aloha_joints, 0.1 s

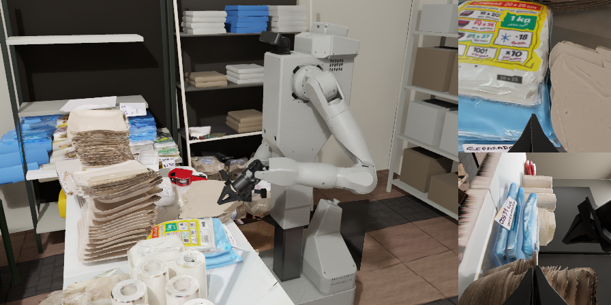R joints 14 -21 43 99 89 14 -16, 330 137 95, 50 87 -1, 0 1 100, 3. L joints -19 33 -6 -123 42 43 -23, 484 266 173, 77 -7 -63, -9 -100 0, 0. Camera 971 1695 944, -32 -88 -34, -94 35 0
[-0.337, 0.571, -0.106, -2.143, 0.735, 0.753, -0.397, 0.00, 0.244, -0.362, 0.746, 1.726, 1.557, 0.251, -0.273, 0.03]

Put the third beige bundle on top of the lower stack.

[-0.337, 0.571, -0.106, -2.143, 0.735, 0.753, -0.397, 0.00, 0.258, -0.368, 0.740, 1.758, 1.548, 0.245, -0.251, 0.00]
